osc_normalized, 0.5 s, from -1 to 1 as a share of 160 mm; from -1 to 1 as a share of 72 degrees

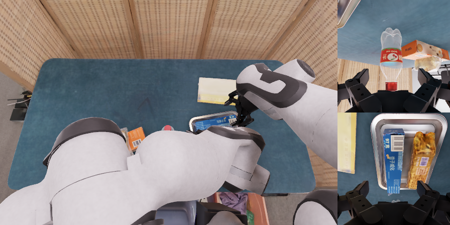R 453 -244 143, -10 36 -93, -97 -26 0, 85. L 325 -48 129, 44 75 -50, -86 51 1, 85. Camera 163 -7 873, 36 3 -93, 8 -100 0

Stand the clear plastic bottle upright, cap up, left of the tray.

done
